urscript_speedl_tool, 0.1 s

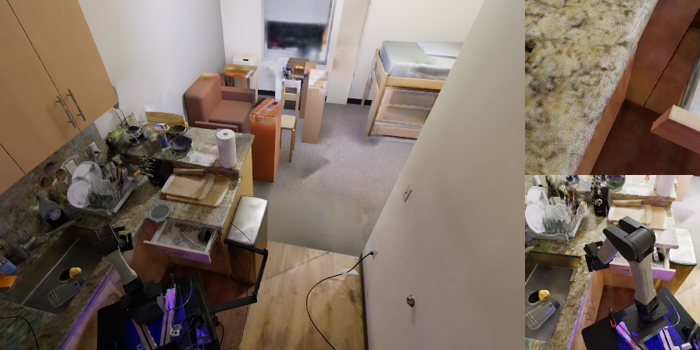R -851 1461 893, -14 75 64, 97 -2 24, 68. Camera 1499, 0 68 73, 100 0 0

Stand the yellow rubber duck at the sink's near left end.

speedl(in_tool([-0.014, -0.145, -0.032, 0.19, 0.03, -0.20]), a=5)
rq_move(21)
